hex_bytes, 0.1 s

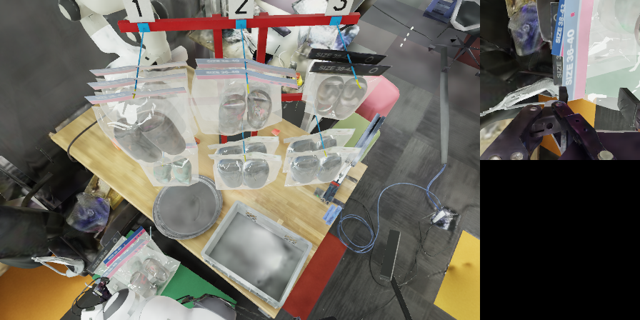R -529 1365 179, -37 73 57, 63 65 -42, 56. Camera 1439, 1 86 50, 100 -1 0

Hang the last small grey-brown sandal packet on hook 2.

8047F881B800800800601
